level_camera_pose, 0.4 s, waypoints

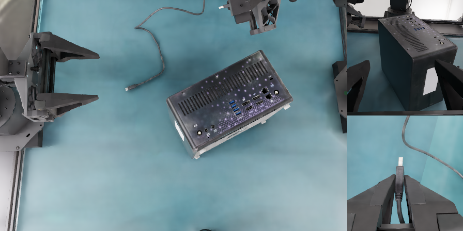R 115 639 393, -50 82 27, -24 -44 87, 7. L -160 501 174, 100 8 3, 4 -4 -100, 70. Camera 793, -3 98 20, 100 3 0
R529660348450582527476456587007 L460625294600508503504496400070

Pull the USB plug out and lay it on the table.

R531680351424558529503459591000
